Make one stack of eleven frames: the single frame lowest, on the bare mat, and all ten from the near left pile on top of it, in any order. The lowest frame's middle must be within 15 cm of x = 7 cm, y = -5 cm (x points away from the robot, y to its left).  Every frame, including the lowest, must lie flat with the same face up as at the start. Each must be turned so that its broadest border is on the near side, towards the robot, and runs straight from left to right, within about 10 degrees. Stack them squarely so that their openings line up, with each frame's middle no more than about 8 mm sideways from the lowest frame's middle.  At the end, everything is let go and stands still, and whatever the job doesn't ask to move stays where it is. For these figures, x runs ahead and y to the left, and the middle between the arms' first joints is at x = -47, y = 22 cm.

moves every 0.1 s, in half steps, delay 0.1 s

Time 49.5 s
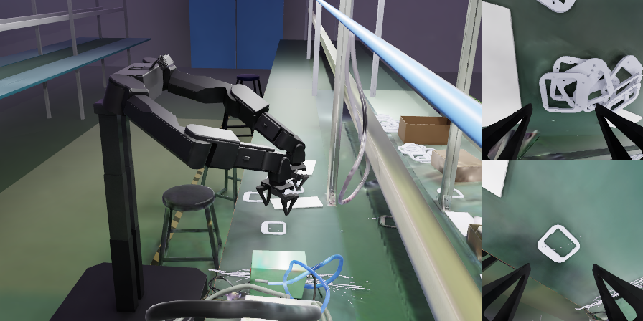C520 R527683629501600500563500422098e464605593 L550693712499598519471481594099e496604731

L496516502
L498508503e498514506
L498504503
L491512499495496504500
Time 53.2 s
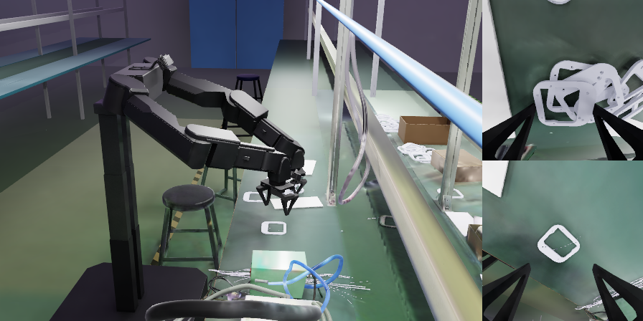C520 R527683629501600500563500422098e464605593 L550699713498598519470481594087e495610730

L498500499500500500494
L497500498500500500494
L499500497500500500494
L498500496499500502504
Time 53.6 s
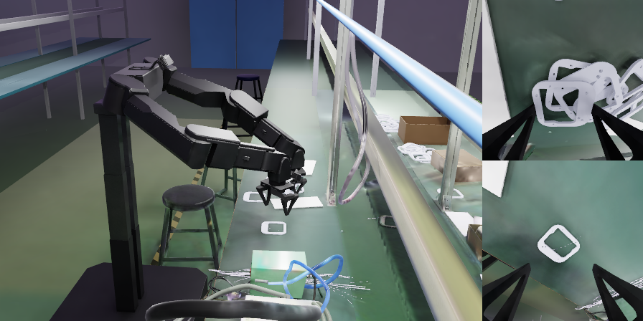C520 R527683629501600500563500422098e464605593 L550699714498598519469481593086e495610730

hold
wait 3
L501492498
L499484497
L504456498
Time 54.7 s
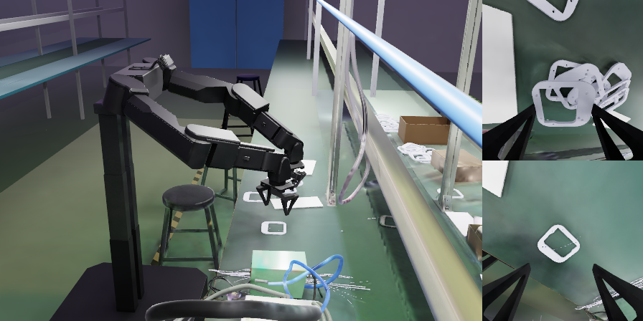C520 R527683629501600500563500422098e464605593 L548690713499598521461480590086e497604735

L453484469487472498500
L450494470487470498500
L449500476486468500500
L450500474483466501500
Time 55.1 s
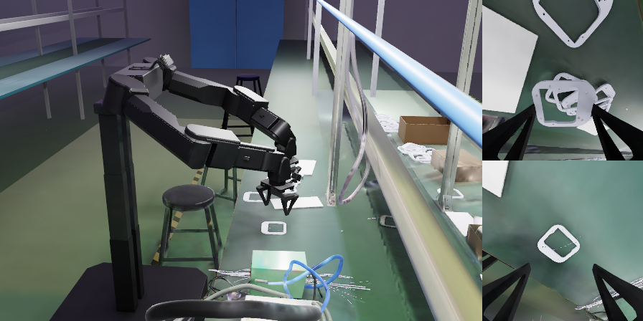C520 R527683629501600500563500422098e464605593 L538687709499598518441485579086e498608745

L469488485488466492500
L480486501492460490500
L472502510492454497500
L463516516496456499500e498498561
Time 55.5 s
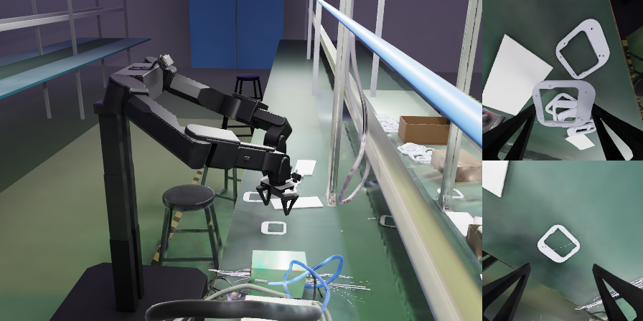C520 R527683629501600500563500422098e464605593 L529686701499600508423494564086e496616754

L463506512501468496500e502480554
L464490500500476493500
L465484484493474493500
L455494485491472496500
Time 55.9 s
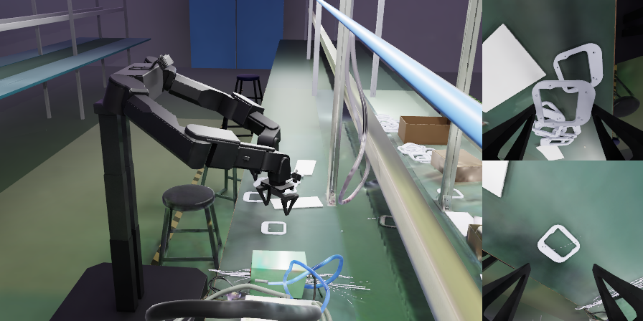C520 R527683629501600500563500422098e464605593 L522688701499600506408497539086e495618763

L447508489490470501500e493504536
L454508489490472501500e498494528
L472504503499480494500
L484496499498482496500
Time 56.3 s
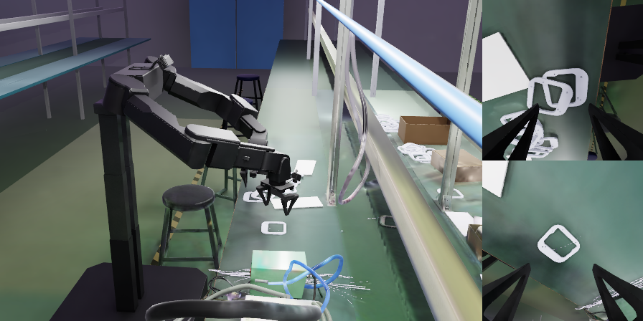C520 R527683629501600500563500422098e464605593 L512691697499600500401499517078e493621768

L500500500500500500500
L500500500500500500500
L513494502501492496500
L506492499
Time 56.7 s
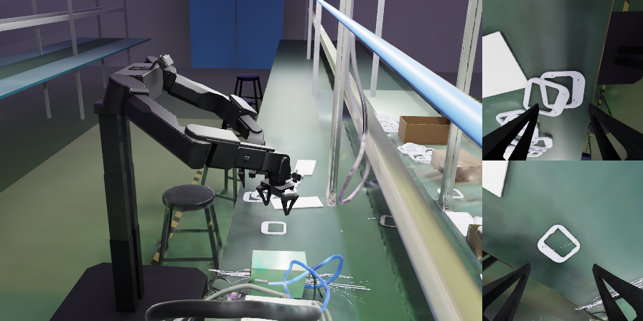C520 R527683629501600500563500422098e464605593 L511691696499600501401499513078e492622769

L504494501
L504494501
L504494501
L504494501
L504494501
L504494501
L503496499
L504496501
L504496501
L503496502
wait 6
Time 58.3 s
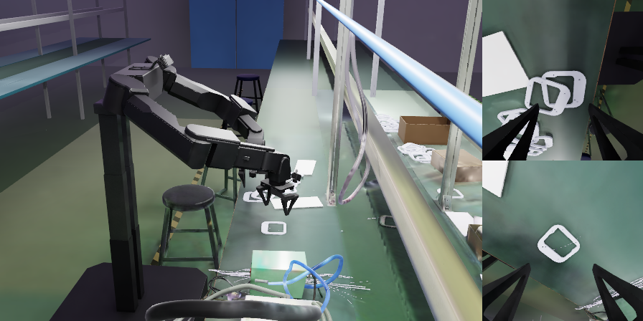C520 R527683629501600500563500422098e464605593 L511691696500600500401500512078e492622769

hold
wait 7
L503496499499484502522
L504490501501468503522
L502490501499466502512e504486505
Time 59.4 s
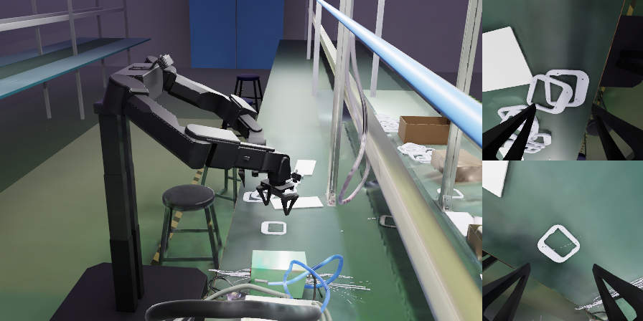C520 R527683629501600500563500422098e464605593 L513690697501600501400501503093e492622770

L496498499498466503500e508480503
L501498510504470501500
L513488506503470499500
L511492502502468501500
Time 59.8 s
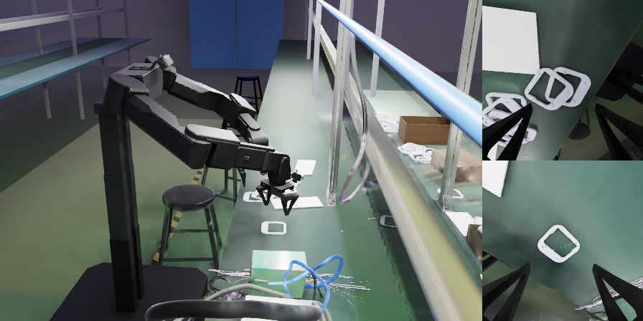C520 R527683629501600500563500422098e464605593 L513689697499600500403499476099e493621771

L510494499499466502500e509478494
L508498498498466503500e511472491
L516498508507470497500
L516500505503466499500
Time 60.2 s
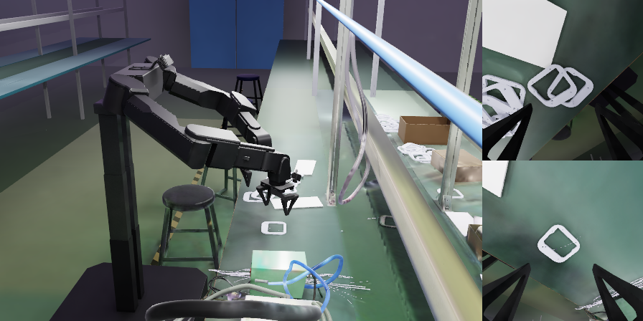C520 R527683629501600500563500422099e464605593 L516688698498600499413497450099e493619770

L508504498502468501500
L506506494501468503500e507488483
L501512491498466503500e507488478
L508514496504470501500
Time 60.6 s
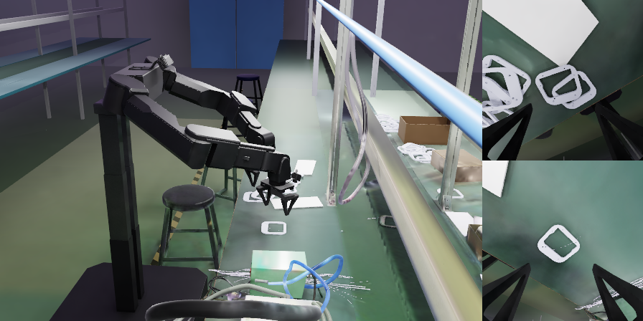C520 R527683629501600500563500422099e464605593 L518688699497600498431496428099e494618770

L510506492502468501500
L509510489502466501500
L505514489501466503500e503502473
L496526488499480504500e504502476
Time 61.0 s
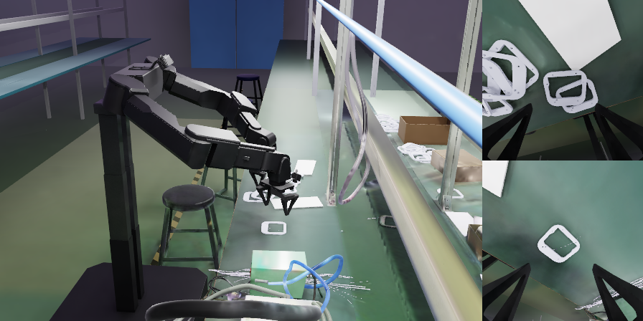C520 R527683629501600500563500422099e464605593 L521689700497600498451497413099e494618768

L499526494
L497526498
L495528497
L491526496
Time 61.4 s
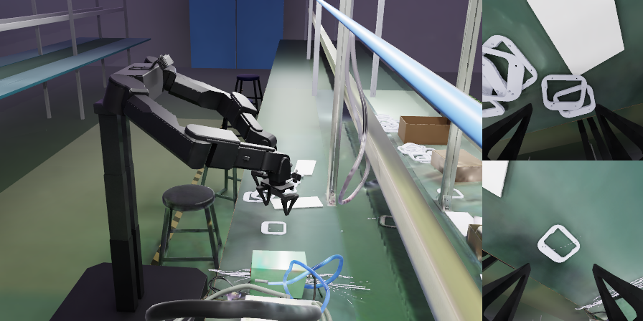C520 R527683629501600500563500422099e464605593 L522691699498600497457496410099e494619766

L489528495e503498481
L489530495e503498481
L497524498506504499500
L503510495
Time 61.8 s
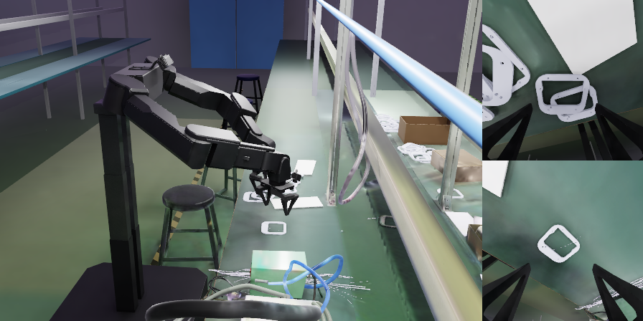C520 R527683629501600500563500422099e464605593 L520695699496600497457496410099e494619765

L501508496
L499508494
L499508494
L498504496
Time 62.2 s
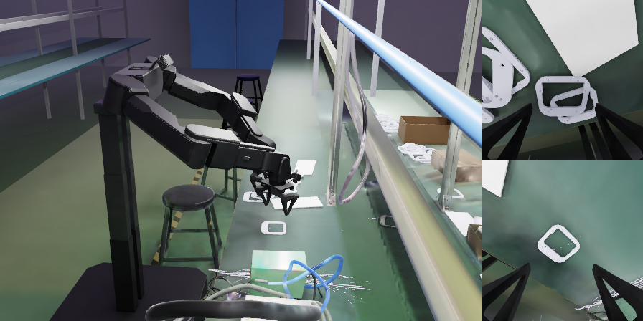C520 R527683629501600500563500422099e464605593 L520696699496600498456496410099e494619764

hold
hold
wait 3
L502508501
L502514504502500497500
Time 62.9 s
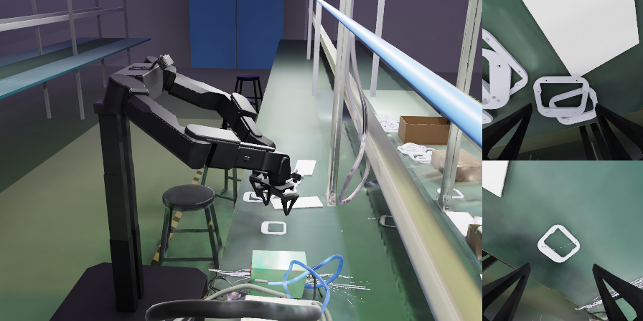C520 R527683629501600500563500422099e464605593 L520696698496600498456497410099e494619764

L501516506
L494514501
L493516500
L490522501
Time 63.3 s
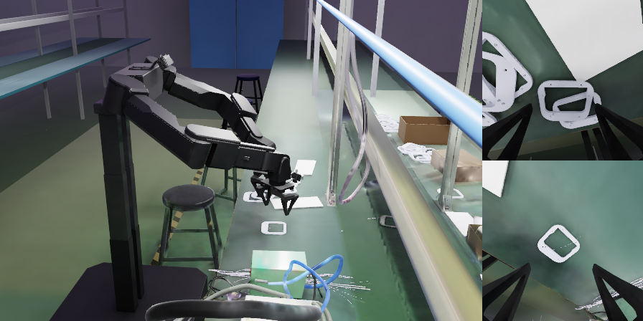C520 R527683629501600500563500422099e464605593 L522697699499600499456499410099e494619763

L490522501
L490518501
L491510499
L491508499
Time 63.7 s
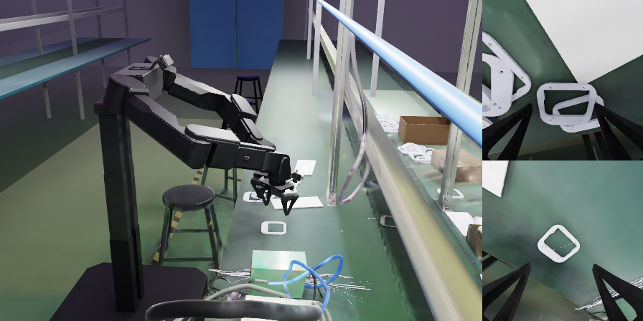C520 R527683629501600500563500422099e464605593 L522699699499600499456499410099e494620763

L491508499
L489508498
L491508499
L494504498
hold
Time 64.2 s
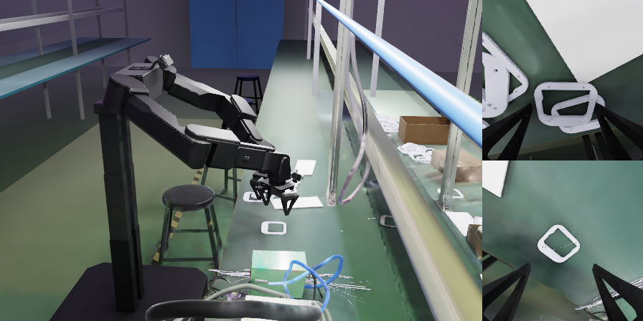C520 R527683629501600500563500422099e464605593 L521700699498600499456499410099e494621763

hold
hold
L498500499500502500481
L500500500501502498481
L500500500500500500491
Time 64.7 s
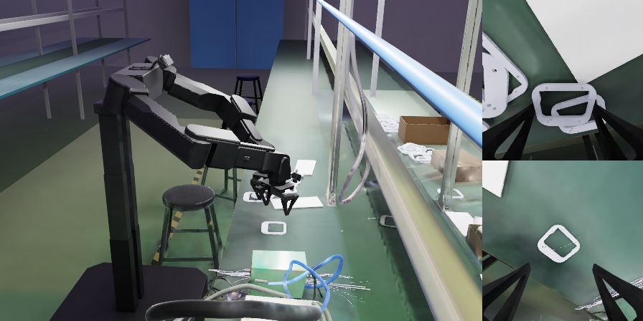C520 R527683629501600500563500422099e464605593 L521700699498600500456499410089e494621763

L500500500500500500494
L500500500500500500494
L500500500500500500494
L500500500500500500504
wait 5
L500490500
L500482500
L503458499
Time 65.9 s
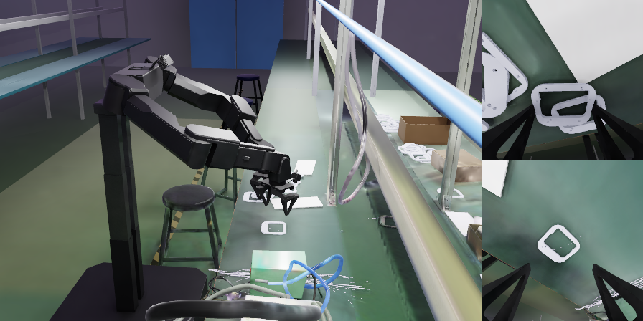C520 R527683629501600500563500422099e464605593 L520700699498600500456499410087e494621763

L503440499
L502430497498488496500
L497438501497472498500
L476460493493470503500
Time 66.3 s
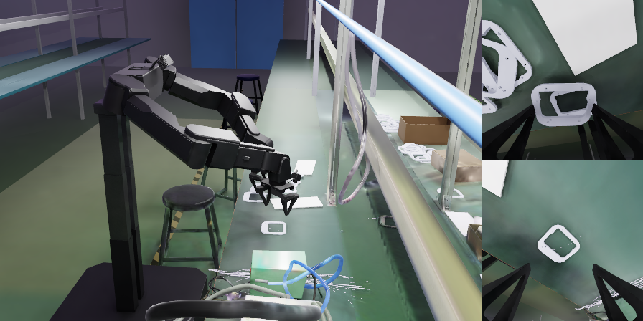C520 R527683629501600500563500422099e464605593 L518693699498600502462501408087e495618763

L468472486493470503500
L467494485493472503500
L463514483494478506500
L467516481493484507500
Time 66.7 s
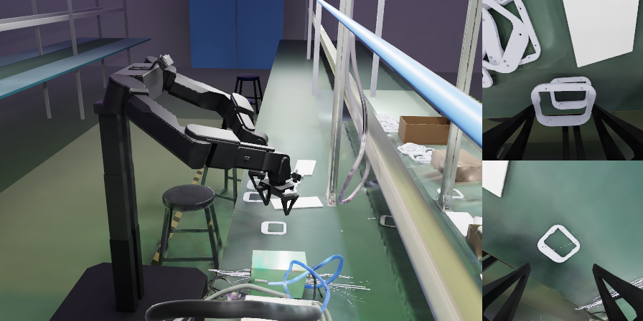C520 R527683629501600500563500422099e464605593 L514690699498600501484500401087e494620764

L485508483493494503500
L498506489e498506496
L500508493
L502510497
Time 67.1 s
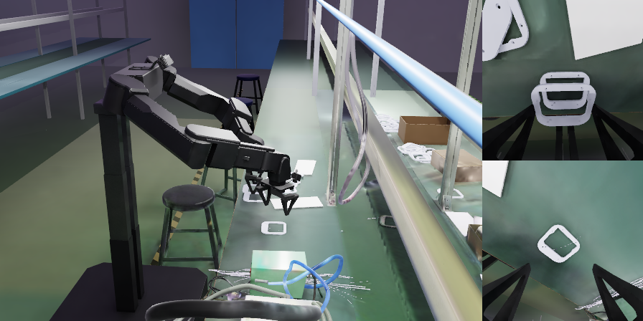C520 R527683629501600500563500422099e464605593 L510693697496600498488497401087e493624763

L501506498
L502510501
L504512501
L504514501
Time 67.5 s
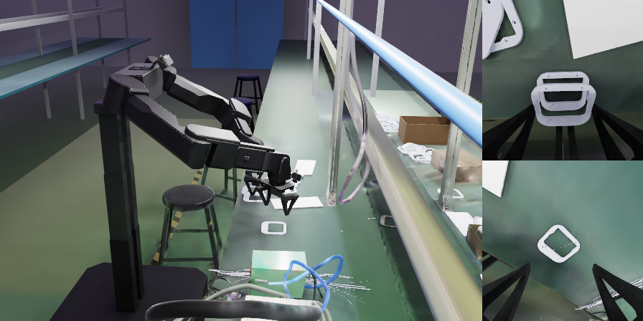C520 R527683629501600500563500422099e464605593 L510695696496600497487497401087e492625762

L503508499
L504500498
L506498499
L507498500
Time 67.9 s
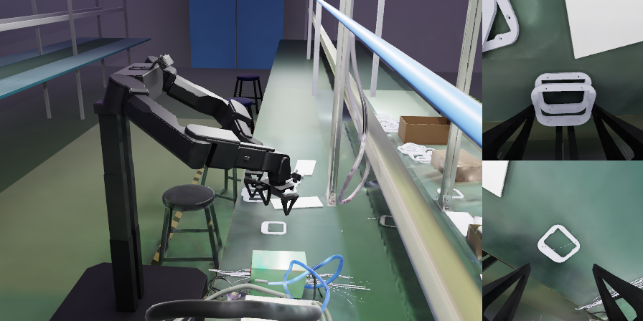C520 R527683629501600500563500422099e464605593 L509696696495600498487497401087e492626762

L507498500
L507498500
L503498499
hold
hold
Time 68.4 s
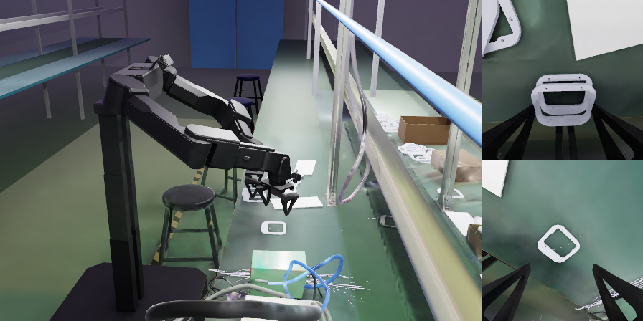C520 R527683629501600500563500422099e464605593 L510697697495600498488497401087e492626762

hold
hold
hold
L504504498
L507510497502498501500
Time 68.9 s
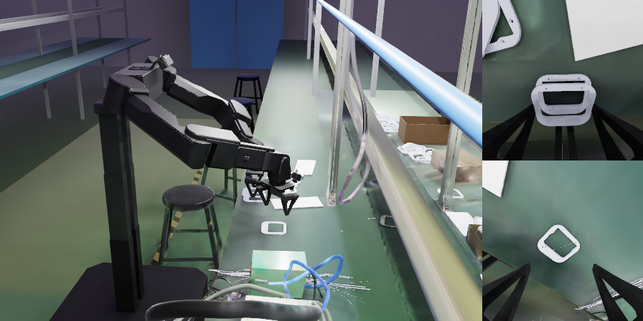C520 R527683629501600500563500422099e464605593 L510696696495600497488497401087e492626762

L507512497
L503508499
hold
hold
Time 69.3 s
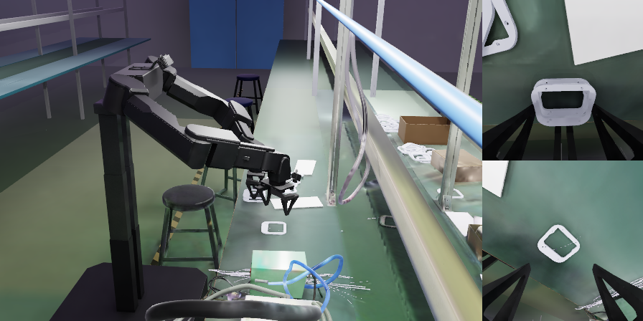C520 R527683629501600500563500422099e464605593 L511698696495600498489497401087e492627761

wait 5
L502506501
L502512501
L501512503
L498508499
